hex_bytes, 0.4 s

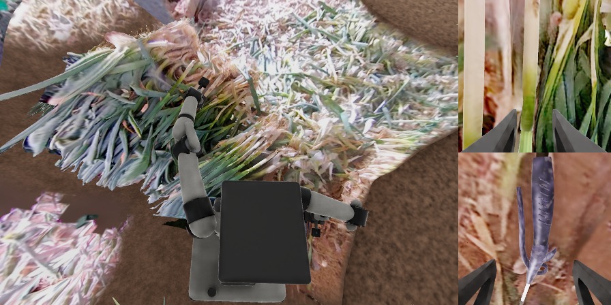R 471 1449 316, 0 100 -1, -99 1 10, 67. L -158 1017 838, 8 85 52, 85 21 -48, 31. Camera 1558, 0 89 46, 100 0 0

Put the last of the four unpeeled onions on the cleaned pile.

8008008008008008003EE8007BE7FD8117F7802A44
